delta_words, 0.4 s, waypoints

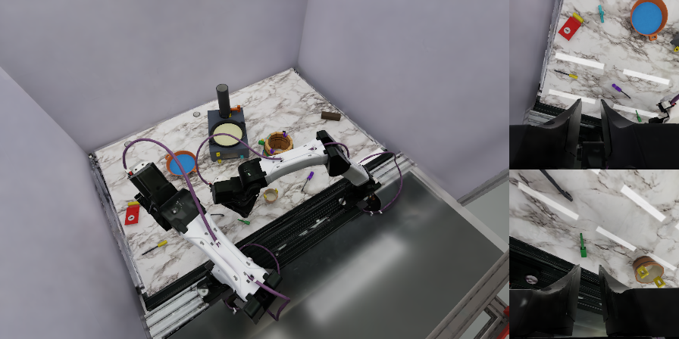R -38 860 370, -25 96 13, 40 -2 91, 28. L -257 679 302, -52 72 46, 66 -1 76, 28. Camera 940, 0 85 53, 100 0 0

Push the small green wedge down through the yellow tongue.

R left 6 down 21 near 13 tipnear 2 ccw 2 tipright 1 open 1 L right 0 open 1
